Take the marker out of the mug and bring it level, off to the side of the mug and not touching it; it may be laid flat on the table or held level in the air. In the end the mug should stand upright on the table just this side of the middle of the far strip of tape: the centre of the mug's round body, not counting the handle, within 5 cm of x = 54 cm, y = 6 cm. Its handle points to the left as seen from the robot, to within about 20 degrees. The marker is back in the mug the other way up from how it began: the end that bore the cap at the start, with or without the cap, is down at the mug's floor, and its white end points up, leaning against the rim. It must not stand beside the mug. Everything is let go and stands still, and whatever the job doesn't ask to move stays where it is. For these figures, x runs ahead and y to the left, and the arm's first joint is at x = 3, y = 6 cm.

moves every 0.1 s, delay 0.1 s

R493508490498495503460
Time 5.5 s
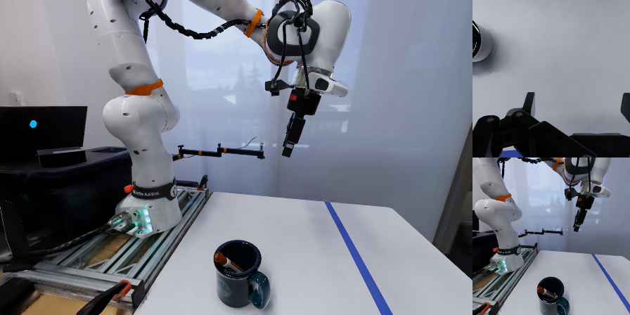C516 R537540383477597509525496597089e441432390

R487515479497491506460
R473531457497482510460
R463544440499475514460
R459548433500473516462
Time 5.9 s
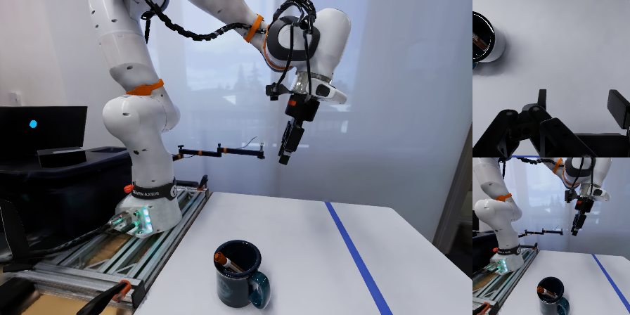C516 R533545377471596504515501599062e443432389

R461547434501473516472
R466545439500474514481
R469543442500474513491
R470542445499474512500
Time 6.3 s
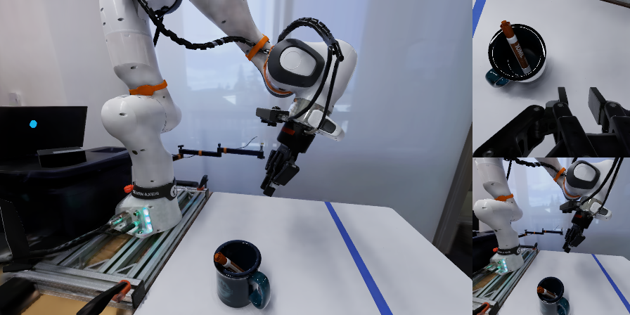C516 R518560355455589492485501599029e452433385

R471540446498475511500
R476534454498479509500
R481528462498483507500
R489518476499488504500
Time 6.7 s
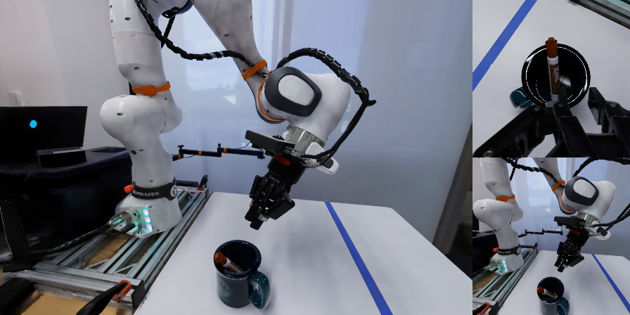C516 R510570343448583481466501594029e459434383

R496510485500493502500
R500504492501496500500
R502500494501497499500
R503500494
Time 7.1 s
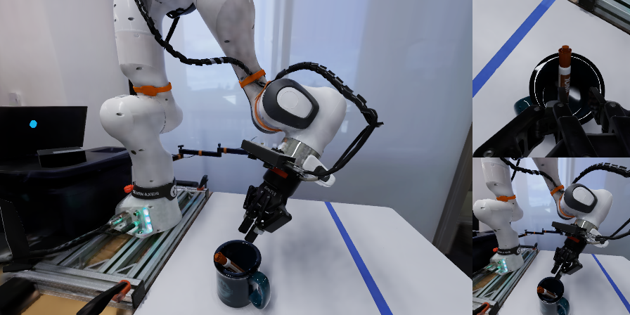C516 R508573339446581477460499592029e462435381

R502500494
R502499494
R501499495
R501499497
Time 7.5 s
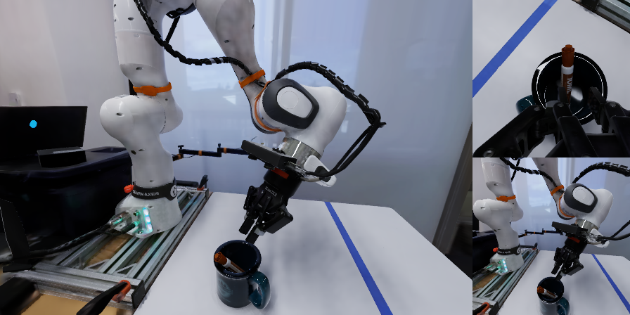C516 R508574338447582476459499591029e462435381

hold
hold
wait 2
R490511496499499500500
R481523492499498500500
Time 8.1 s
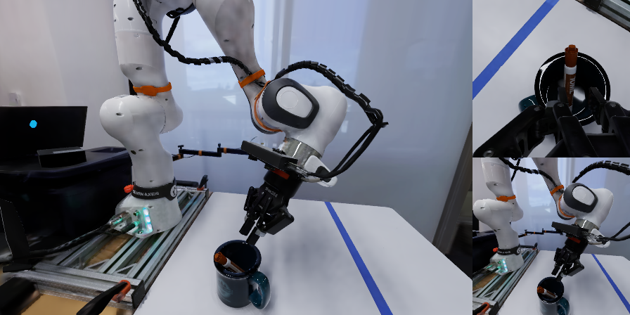C516 R508574337448582476458500591029e462435381

R473534490
R470541489
R475537492
R482530494
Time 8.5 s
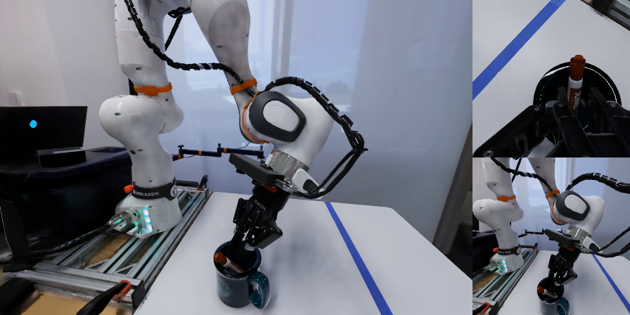C516 R502581334449582475455499589029e463435379

R489522496
R493517497
R496512498
R497510499
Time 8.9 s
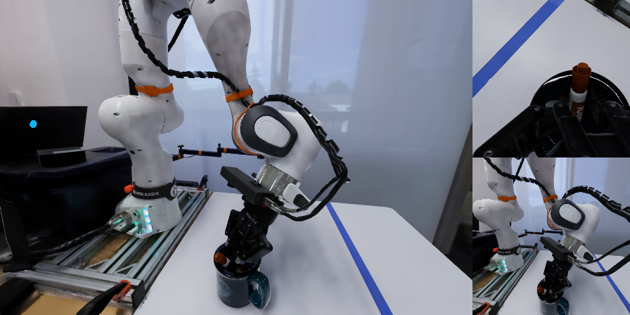C516 R498587333449582475454499589029e466437377

R498507499
R498506500
R499505500499502500471
R499504500499502500471
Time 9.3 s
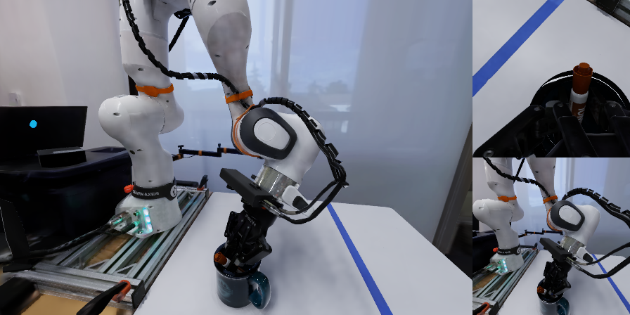C516 R498588333449582475455499589028e467437377

R499504500499502500474
R500502500499501500483
R500502500499501500483
R500502500499500500483
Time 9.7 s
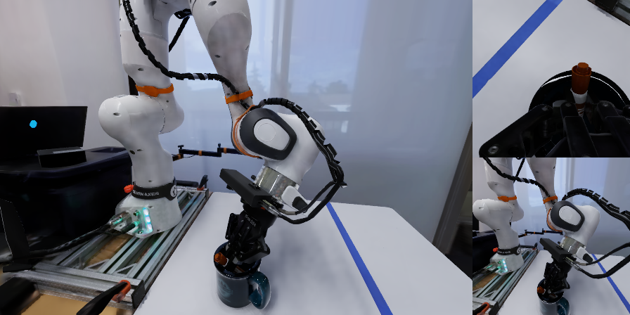C516 R498588333449582475456500590017e467437377

R497489499
R494475498
R490451496502500498490
R485428495503500495490
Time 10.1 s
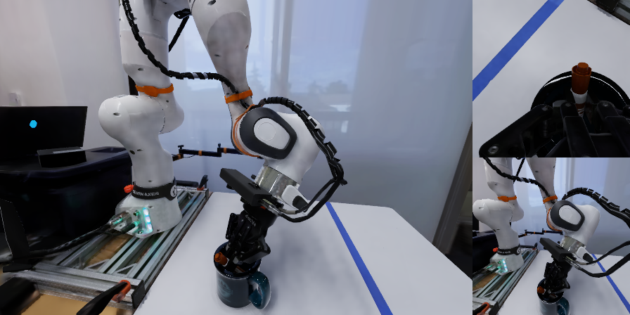C516 R498587332449582474456501590017e464436378

R486429497505500493490
R487439504507500491490
R488460509506499493490
R489478512505499497490
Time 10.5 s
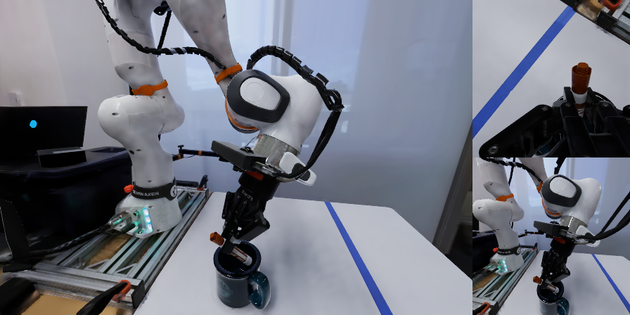C516 R497570328455586475457503590017e448432382

R491489512505499500490
R493494511505499501490
R494495509504500502490
R495494508504500502490
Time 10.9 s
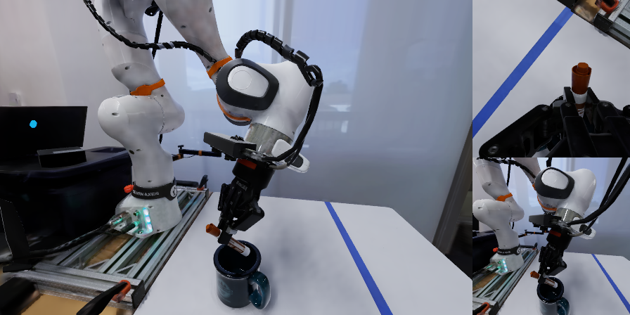C516 R495568330457587476456503590017e441432385

R497494506503500501490
R499494504
R500495502
R500497501
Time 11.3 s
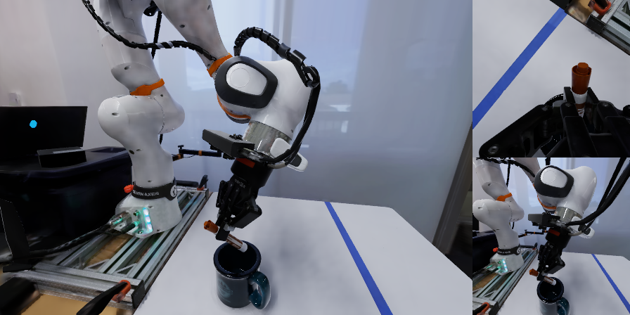C516 R494566331456588479456500590017e439432385

hold
hold
R500502501
R501502501
R501502501
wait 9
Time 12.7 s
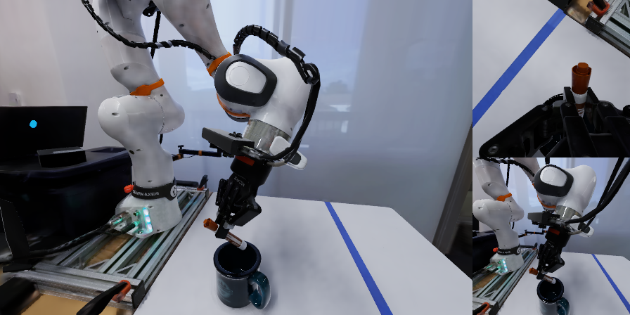C516 R494566331456587479456500590017e439432386

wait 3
R515501496502497496490
R527502494504495492490
R552513489509490484490
R570525485514485479490
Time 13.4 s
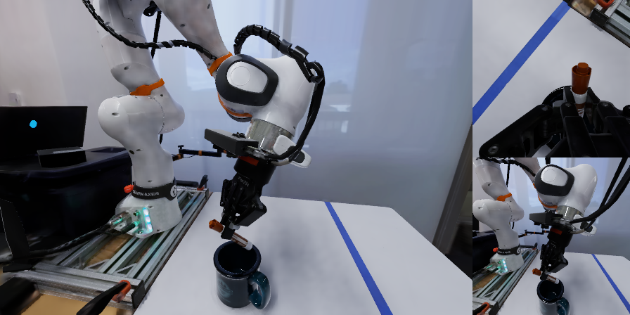C516 R499566331461590479454501589017e440432385

R574533481516484479490
R570538479515484481490
R567540478515484483490
R566541478514484483490
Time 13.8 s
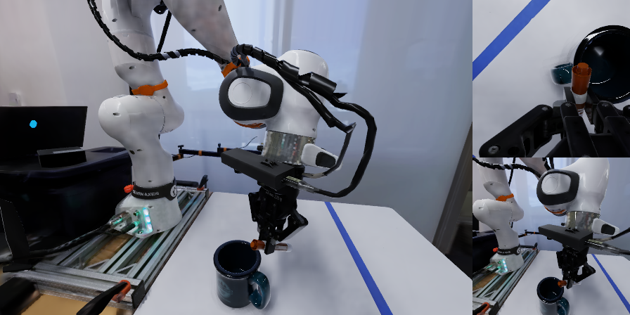C516 R520574329486599490443500582017e451433380

R566540477514484484490
R566540475513483484490
R563542476512484485490
R558544476511485486490
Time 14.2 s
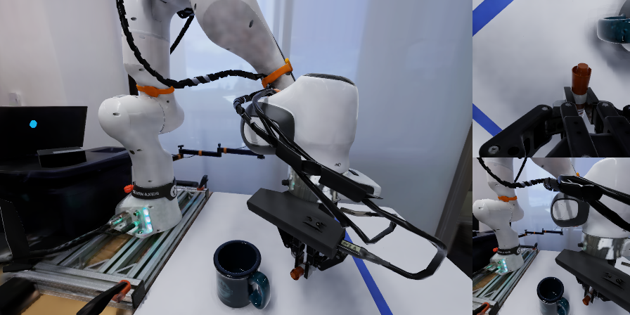C516 R539585326504600507433498574017e469439373

R541544478507489490490
R527542480504492493490
R515534484501494496490
R509526487499496497490
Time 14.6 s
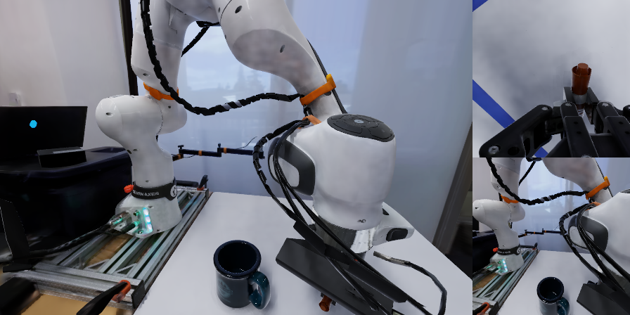C516 R550598323512598517427497568017e483448364

R506516488498496497490
R504510489498497497490
R502505489498497497490
R501502488498498497490
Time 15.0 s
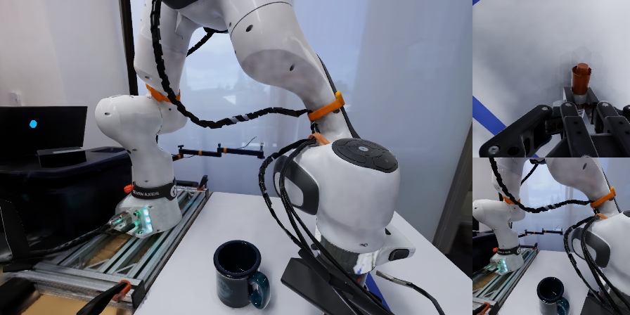C516 R552604323511598517426497567017e488452361

R501501488498498497490
R500501489498498497490
R500501489498497497490
R500501489498497498490
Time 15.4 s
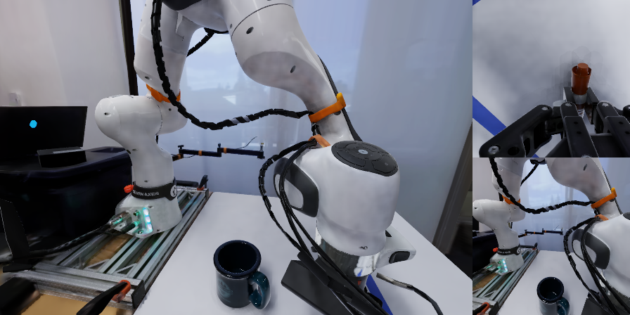C516 R552605323512598518426497567017e488453361

R499501489498498498490
R499501489498498498490
R499501489498498498490
R499501490498498498490
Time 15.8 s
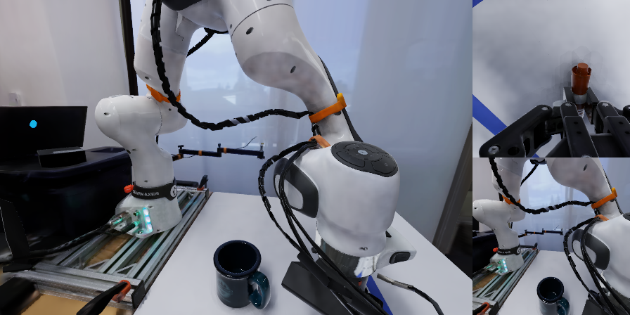C516 R552605322513598517425498566017e488453360

R499500493
R500500497
hold
hold
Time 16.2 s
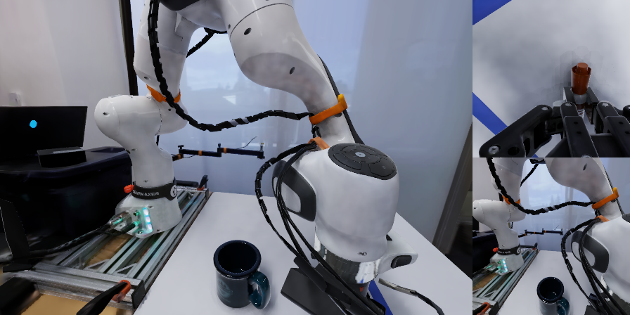C516 R552605320514598516424500565017e488453359

hold
hold
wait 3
R499499501500500500521
R499498500500500500521
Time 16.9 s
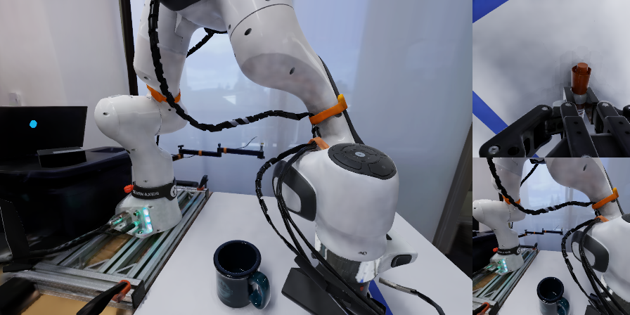C516 R552605320514598516424500565017e488453359

R499497500500500500521
R499496500500500500513
R499485501
R499474501
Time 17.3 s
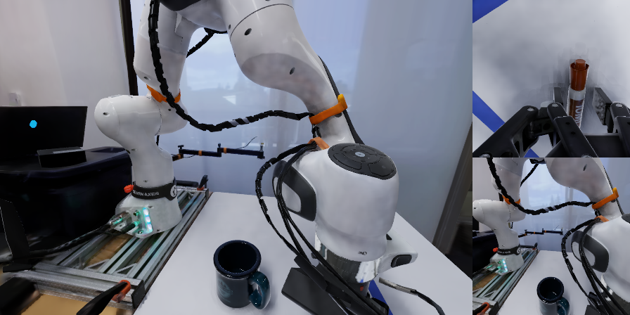C516 R552605320514598516424500565038e487452360

R485458509499514502500
R469445518498527504500
R454446528498536506500
R446451535497540507500
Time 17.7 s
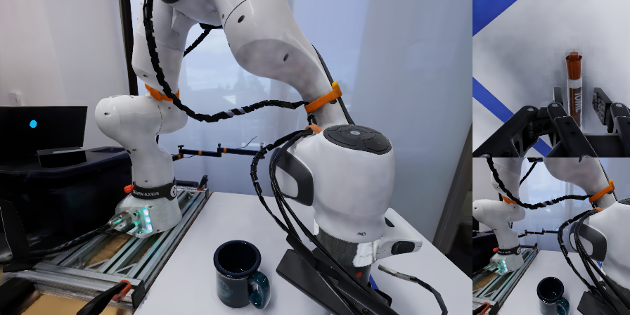C516 R551598320515598512435501576038e483448364

R443459537497541507500
R443465536497542507500
R444468535498543506500
R445469534499544505500
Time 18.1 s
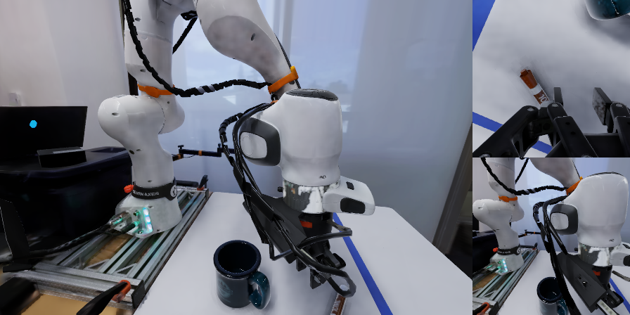C516 R538587328511599504470500595038e469438374

R446469534499544505500
R446469534500544505500
R446478533502543505500
R446487531502542506500
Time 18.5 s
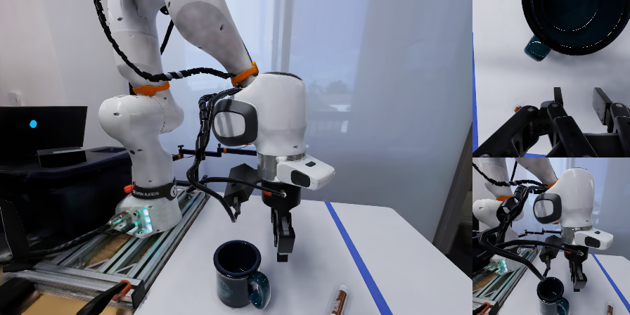C516 R525580336506600499512500599038e453433380

R452497525502535506500
R459505521501528506500
R471505514500519504500
R479504509500512504500
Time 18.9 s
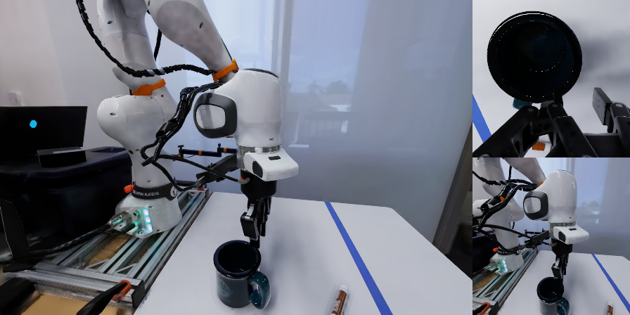C516 R515580343503600500544498590038e442432384

R486501504499506503500
R490499502499504502500
R491498501499503502500
R491498501499502502500
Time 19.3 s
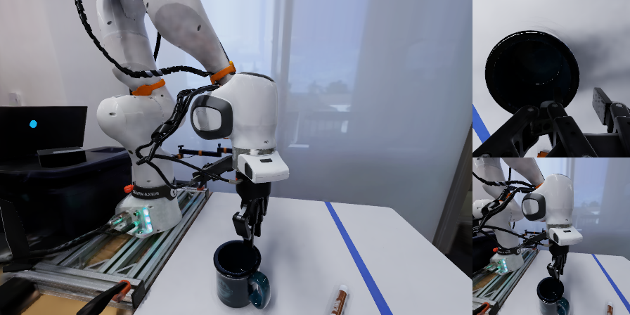C516 R512581345502600501550499587038e441432385

R492498502
R494498502
R496498502
R498499501
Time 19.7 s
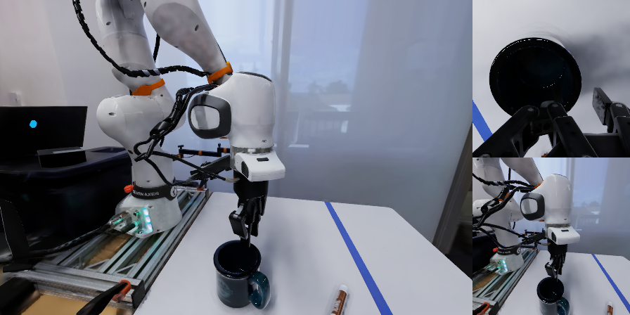C516 R511580345500600500551500586038e440432386

hold
hold
hold
hold
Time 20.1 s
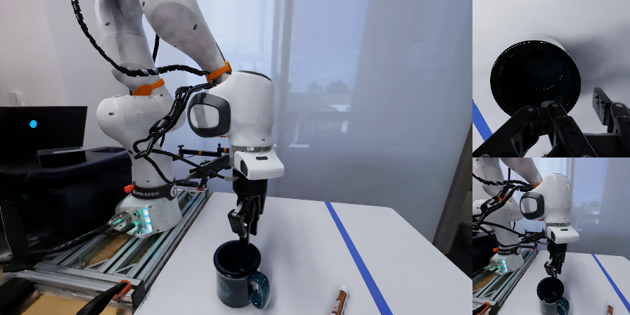C516 R510580345500600500551500586038e439432386

R498510501
R496520502
R497527502
R500531500
R502529499
R504525498
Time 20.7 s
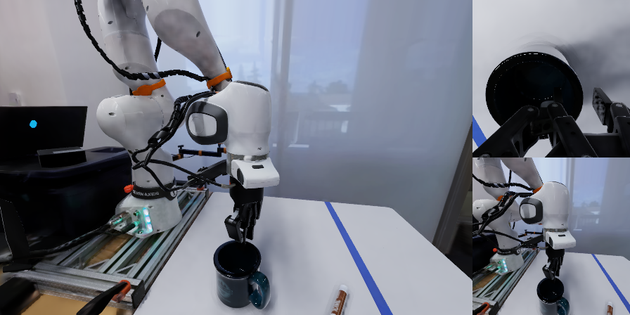C516 R508585346499600500551500586038e443432384

R505520498
R506516497
R507511497
R508508497
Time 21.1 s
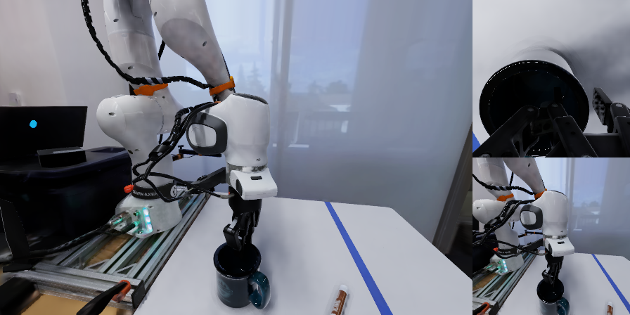C516 R507590347498600500551501586038e450433381

R508506497
R508505497
R508504497500500498462
R508503497500500498462
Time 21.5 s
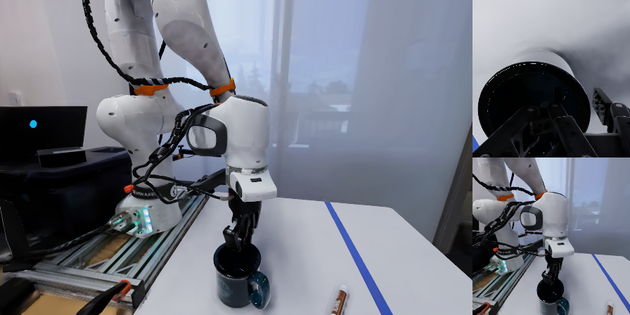C516 R507591346498600500551501586037e451433381

R507502498500500498465
R505501499500499499475
R502500499500499500484
R500500499500499500487
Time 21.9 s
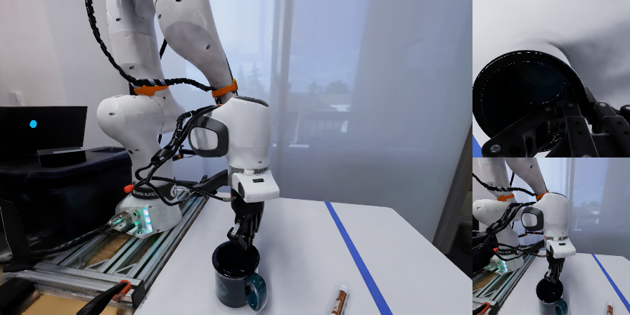C516 R509591346500600500552500586013e452433380

R500493499500499500487
R500486499500499500487
R500479499
R500473499
R500470499
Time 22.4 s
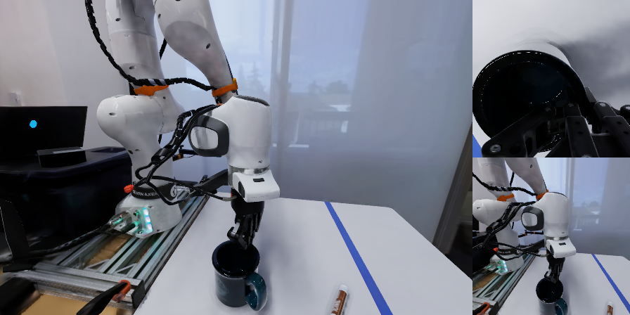C516 R509590346499600500552500586013e450433381

R500470499
R499476499
R498481499
R497486499
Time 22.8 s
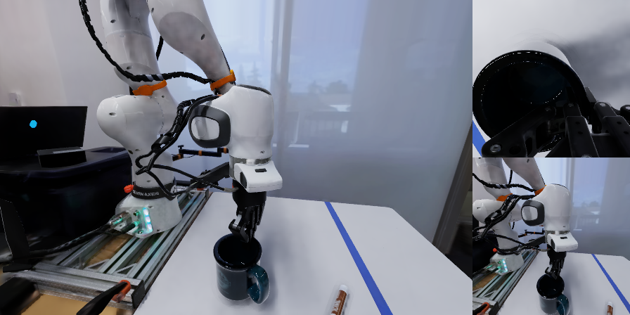C516 R510585346500600500552500585013e446432383

R496489499
R496490499
R496490499
R496490499
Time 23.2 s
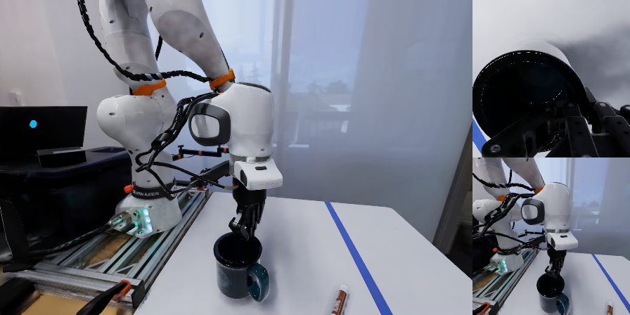C516 R510585346500600500551500586013e444432384

R497492498
R497495498
R498498499
hold
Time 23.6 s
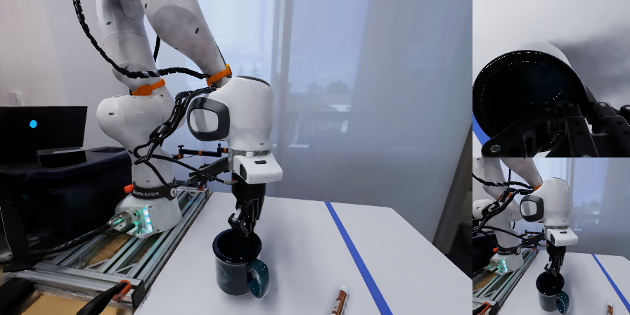C516 R509582346500600500551500586013e441432385

R499502500
R500502500
R501502500
R501502499
